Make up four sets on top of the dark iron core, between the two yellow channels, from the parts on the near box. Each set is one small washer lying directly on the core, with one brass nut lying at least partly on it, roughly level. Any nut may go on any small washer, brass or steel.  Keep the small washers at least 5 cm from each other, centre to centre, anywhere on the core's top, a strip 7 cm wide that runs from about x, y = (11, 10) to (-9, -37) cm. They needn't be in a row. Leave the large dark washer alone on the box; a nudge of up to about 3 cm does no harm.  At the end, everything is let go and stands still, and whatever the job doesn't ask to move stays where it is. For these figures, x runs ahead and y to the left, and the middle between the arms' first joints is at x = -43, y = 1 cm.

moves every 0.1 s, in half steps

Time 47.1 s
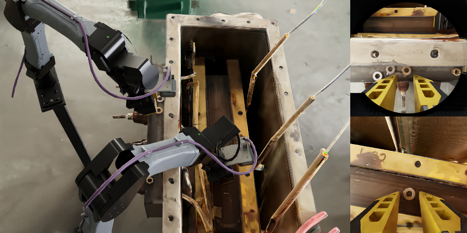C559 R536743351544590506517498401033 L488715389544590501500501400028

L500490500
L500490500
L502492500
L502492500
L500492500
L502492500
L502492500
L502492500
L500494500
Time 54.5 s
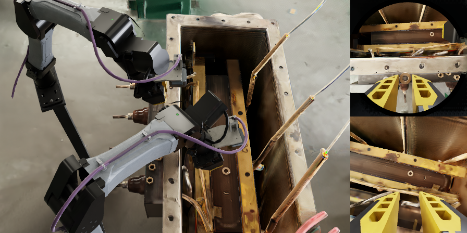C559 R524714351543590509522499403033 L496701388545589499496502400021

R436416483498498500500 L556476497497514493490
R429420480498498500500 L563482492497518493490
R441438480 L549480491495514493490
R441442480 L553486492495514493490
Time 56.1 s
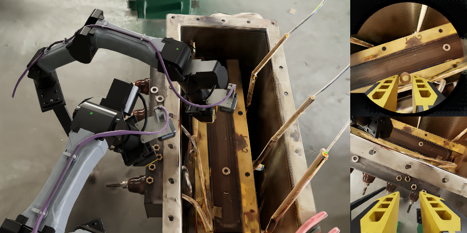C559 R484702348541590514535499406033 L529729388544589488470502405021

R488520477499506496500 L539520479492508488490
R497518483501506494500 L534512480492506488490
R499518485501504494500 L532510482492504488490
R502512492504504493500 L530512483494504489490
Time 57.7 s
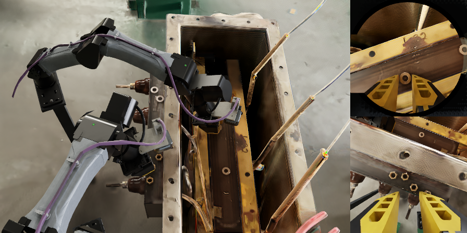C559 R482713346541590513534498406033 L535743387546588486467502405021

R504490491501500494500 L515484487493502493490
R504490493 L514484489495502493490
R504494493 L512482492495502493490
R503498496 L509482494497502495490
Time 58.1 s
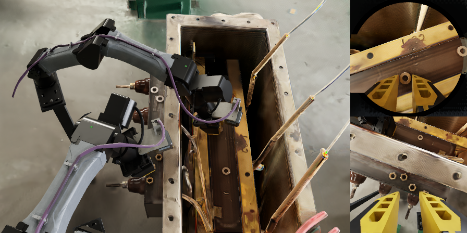C559 R482712345543589514534499406033 L536743386547587484467500406021

L509482496
L507484497
L500494500
L495504503
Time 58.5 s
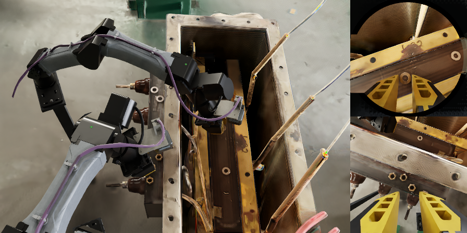C559 R482712345543589514534498406033 L537740385549585482466500406021

L493506503
L493506503
L495506503
L495506503
L493506503
L495504503
L496504501
L498504502
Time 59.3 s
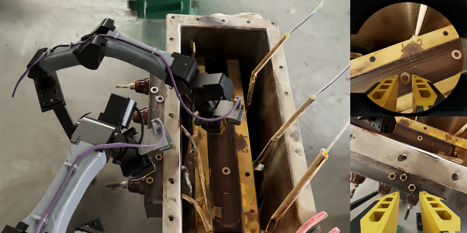C559 R482712345543589514534498406033 L537740385548586483466500406021

hold
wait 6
L504508499
L507518497
L507518497
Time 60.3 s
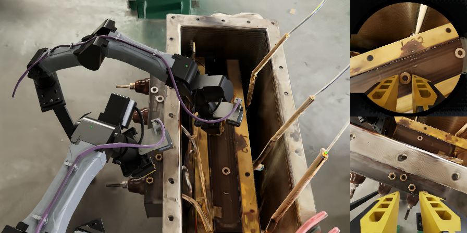C559 R482712345543589514534498406033 L536743385547587483466500406021

L509512498
L509498498499500496514
L509498498499500496512
L509498498499500496510
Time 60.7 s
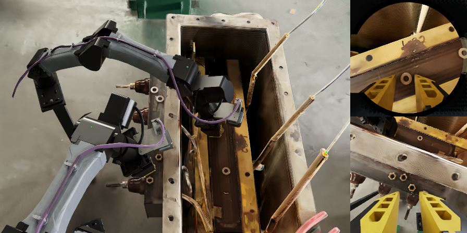C559 R482712345543589514534498406033 L537744385547587483466500406033

L505500495
L505500495
L505500495
L501480496
L494460499
L485426505499500496500
L475392511
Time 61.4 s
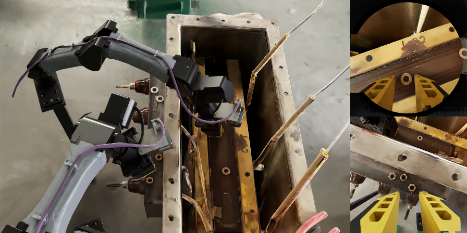C559 R482712345543589514534498406033 L537744386547587483466500406033

L460352519499498494500
L464356517497498493500
L459328522496498489500
L468364518498498489500
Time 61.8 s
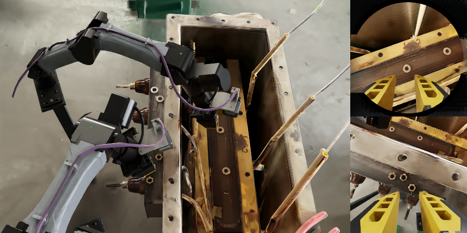C559 R482712345543589514534498406033 L533731387547586483466500406033

L451362529497496493500
L438352537497496493500
L442372533499496494500
L430378535499496496500
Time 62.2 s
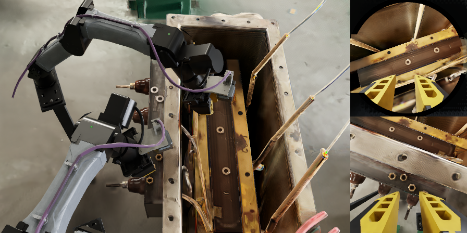C559 R482712345543589514534498406033 L528716390550585483467500406033

L420396535
L404420540503496505500
L400424539501494504500
L398428539502494502500
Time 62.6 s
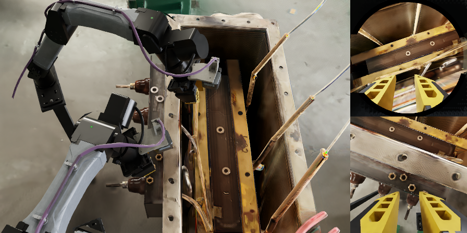C559 R482712345543589514534498406033 L517708394548586483467500406033

L397432539502494502500
L395444538502494502505
L395452536501492504505
L395464538501492504500
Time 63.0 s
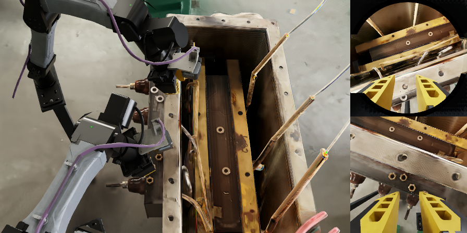C559 R482712345543589514534498406033 L503704398545588484468500405037

L396468541502492502500
L398482541502492502500
L409488539502492500500
L435486530500492498500
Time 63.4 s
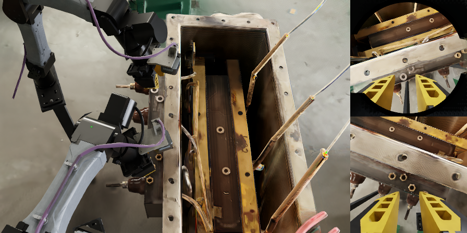C559 R482712345543589514534498406033 L491705403541590486468499405037

L457496524501492494500
L474502519500492492500
L478506520500492492500
L486496518498492489500
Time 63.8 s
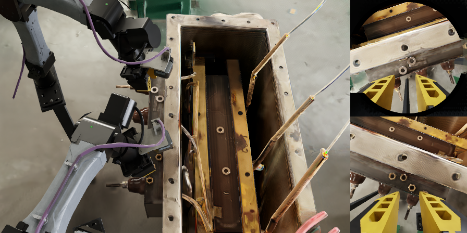C559 R482712345543589514534498406033 L485711405538592487469499405037

L491482513498494487500
L496478511498494487500
L498478512498494487500
L498484512498494487500
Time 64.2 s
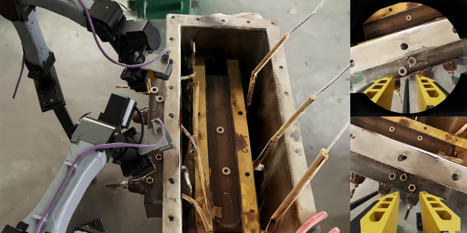C559 R482712345543589514534498406033 L485713405539591487469499405037

L496488511498494487500
L498486512498494487500
L498480512498494487500
L500472512498494487500
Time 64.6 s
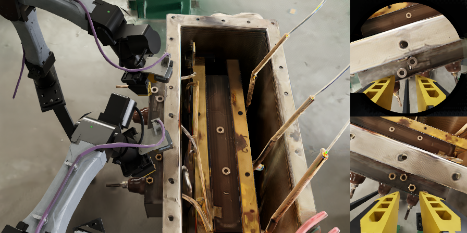C559 R482712345543589514534498406033 L485716405539591487469499405037

L497470514498494489500
L495470513498494489500
L493470513498494489500
L494470511500494490500
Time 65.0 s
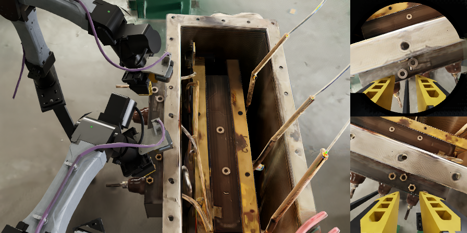C559 R482712345543589514534498406033 L485716405540591486469499405037

L492472511500494490500
L494472511500494492500
L496482509499496494500
L499496506
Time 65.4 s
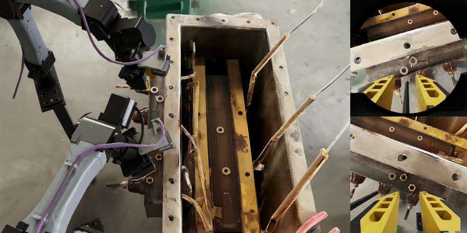C559 R482712345543589514534498406033 L484712406544589486471500404037

L501504504
L502506502
hold
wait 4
R502510502500500500494 L504516501502500502505
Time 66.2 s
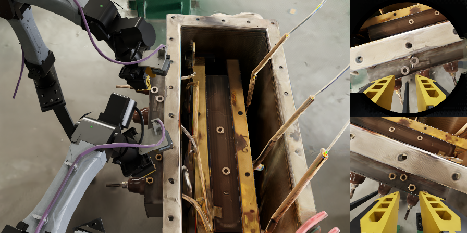C559 R482712345543589514534498406033 L485712406544589487471500404037

R505520503500500500494 L506528501502500502505
R505522503 L506528501
R508528502 L508530500
R510530502 L511528498
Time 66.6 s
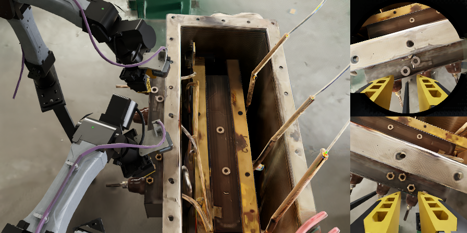C559 R482713345543590512534497406028 L485714407544589487472500404041

R512528502 L511532498
R511526504 L508532500
R509522506 L508532500
R507520505 L507526497
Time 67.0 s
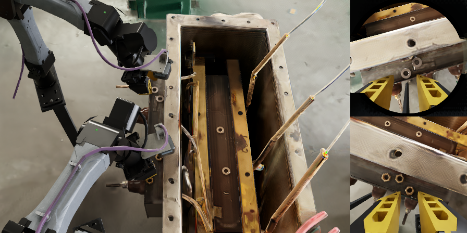C559 R483717344542590511533496406028 L486717407545589487472500404041

R507518505 L505524497
R507516504 L505524497
R508516500 L502526498
R506512501 L502522498
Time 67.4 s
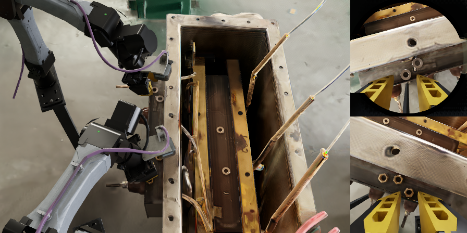C559 R484719343542590510533495406028 L486718407545588487472500404041

R505508503507500497500 L502520498
R505504505507500497500 L505516497
R505502505507500497500 L502516498
R504504503507500497500 L502516498
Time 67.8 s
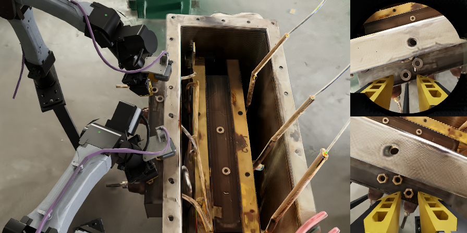C559 R484719344542590511533496406028 L486719407545588487472500404041

R504504503507500497500 L502516498
R504502503 L502514498
R504498503 L500508498
L498506500
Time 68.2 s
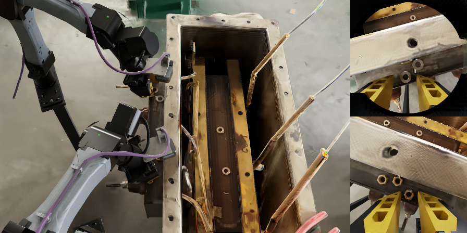C559 R485719344543589513533498406028 L487720407545589487472500404041

L498506500
L496506499
L496506499
L494504501
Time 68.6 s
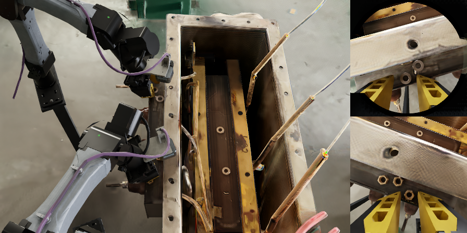C559 R485719344543589513533498406028 L487720407545588487472500404041

L494504501
L494504501
L494504501
L494504501
L494504501
L494504501
L496504501
L496502501
L496502501
L496502501
L496502501
L496502501
R500502500498500500473 L496502501500500502460
R500500500498500500473 L496502501500500502460
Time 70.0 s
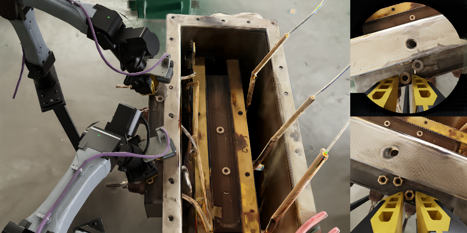C559 R485719344543589513533498406018 L487720406544589487471500404021

R500500500498500500483 L498502502500498500479
R500500500500500500483 L498502502500498500479
R500500500498500500483 L498502502500498500479
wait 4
R498486500 L500486502
R496470499 L500470502
R496438499 L498440502
R496412501 L498408502
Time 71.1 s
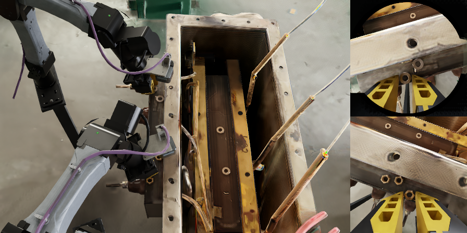C559 R484716344543589513533498406018 L486719407542590488471501404021

R498402500 L502388498
R499408494 L515378497496500491490
R516432489493502503490 L532404494496500491490
R533452488491502504490 L546432493497500493490
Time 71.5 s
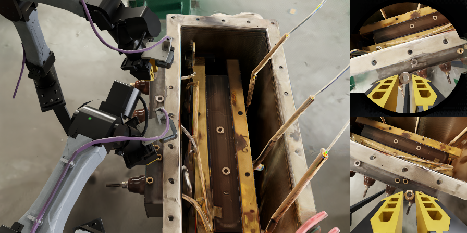C559 R486699346545588516533500406018 L487703407541590488471501404021

R557480491491500504490 L567462493497500493490
R570494498493498505490 L585476494495500493490
R574506507497494505490 L595482492494500489490
R578506519502490502490 L600482489493500486490
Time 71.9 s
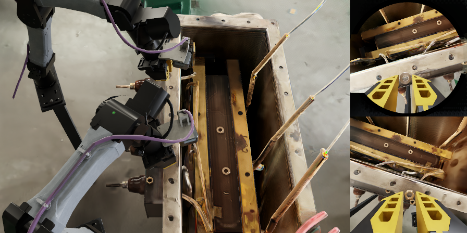C559 R497700343542591507529494404018 L498704407538592491472502404021

R584506529506488499490 L598486487493502484490
R589506534511488498490 L601490485493502484490
R591510536511490496490 L598498487491502484490
R591514536511490496490 L596504486491502484490
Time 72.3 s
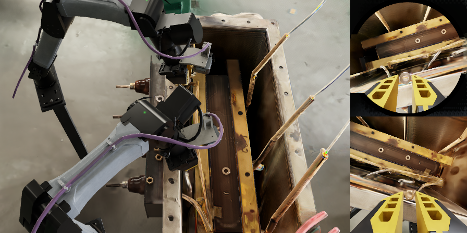C559 R509705343539592506530494405018 L512708406539592492473503404021

R587522536511490494490 L590512487491502486490
R585528535513492494490 L591514485491502484490
R581538534514492493490 L584524486489502484490
R575548531511492494490 L578532487489504484490
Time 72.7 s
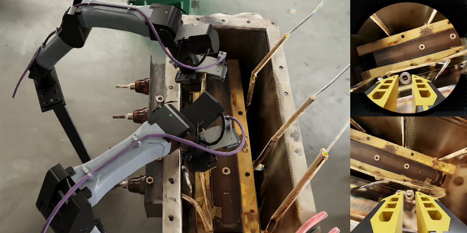C559 R521711345539592507531494405018 L521717406537593493473503404021

R566562529511494496490 L576536487489504482490
R558574526509494498490 L583534482488504477490
R552580527509494498490 L584536478487502475490
R548574526509494496490 L580536477487502475490
